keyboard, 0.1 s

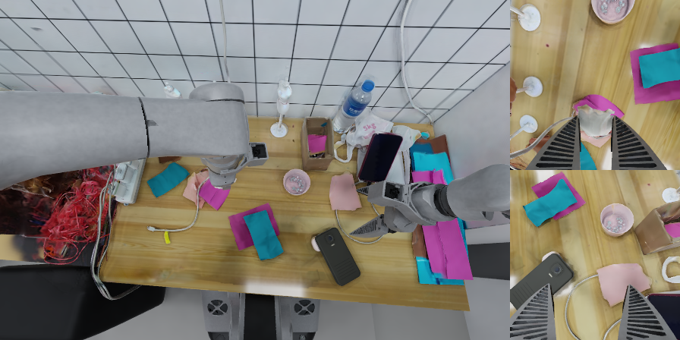R 267 666 116, -29 95 9, 28 0 96, 114. L -105 639 216, -14 98 11, 17 13 -98, 50. Base. Camera 788, -3 94 34, 100 3 0

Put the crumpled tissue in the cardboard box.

R> z2 L> d22 r7 w11 i1 l2 x4
